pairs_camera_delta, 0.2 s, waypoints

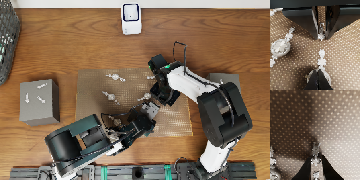R 113 43 937, -1 39 92, 78 57 -24, 11. L 63 90 911, 51 -40 76, 78 59 -20, 1. Camera 903, 3 -36 -93

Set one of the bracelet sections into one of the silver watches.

R: position x=-3 y=+4 z=-6 rotation rx=+0.8 ry=-0.3 rz=+0.8 grip=-4 | L: position x=-2 y=+5 z=+4 rotation rx=-1.0 ry=-0.6 rz=+1.2 grip=+1
